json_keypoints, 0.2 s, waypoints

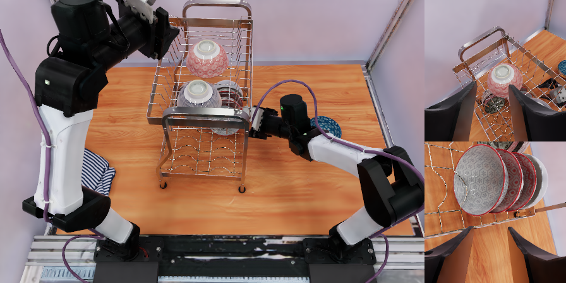R 374 -60 147, 52 75 -41, 78 -22 59, 41. L 325 139 554, 81 -57 -12, -59 -78 -21, 42. Camera -189 30 962, 51 3 -86, 1 -100 -3
{"right": {"points": [311.1, -150.1, 195.7, 350.3, -53.6, 128.8, 397.8, -67.3, 164.6]}, "left": {"points": [227.4, 207.9, 568.8, 306.3, 114.6, 547.9, 342.8, 163.3, 560.9]}}

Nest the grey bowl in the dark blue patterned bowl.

{"right": {"points": [323.8, -114.0, 207.8, 363.3, -15.9, 143.3, 405.0, -22.5, 188.4]}, "left": {"points": [227.4, 207.9, 568.7, 306.4, 114.7, 547.9, 342.7, 163.1, 560.8]}}
